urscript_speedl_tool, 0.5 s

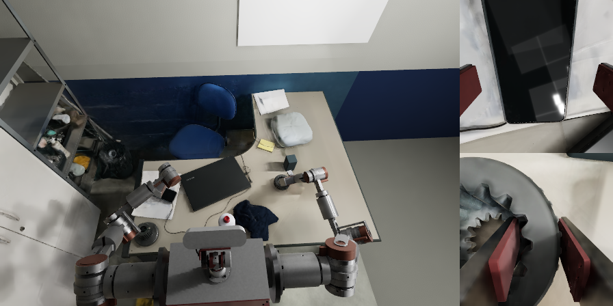R 366 1397 768, -13 89 43, 96 0 28, 26. L -381 1351 677, -24 97 9, 32 0 95, 84. Camera 1428, 1 82 57, 100 -1 0

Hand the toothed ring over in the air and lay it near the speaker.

speedl(in_tool([-0.005, 0.000, 0.009, 0.00, 0.00, 0.00]), a=5) # right
rq_move(255) # right
speedl(in_tool([0.000, 0.000, 0.000, 0.00, 0.00, 0.00]), a=5) # left
rq_move(1) # left
